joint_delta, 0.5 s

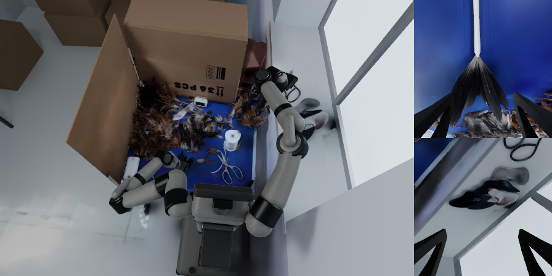R joints -112 22 -92 -59 16 68 -82, 512 -263 520, 12 -38 -92, 70 -63 35, 89. L joints 21 70 -1 -138 -105 -64 -28, 304 230 56, 22 -8 -97, 37 93 1, 73. Camera -194 48 1392, 46 2 -89, 7 -100 1

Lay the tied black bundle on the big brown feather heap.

L492501454506450525521499
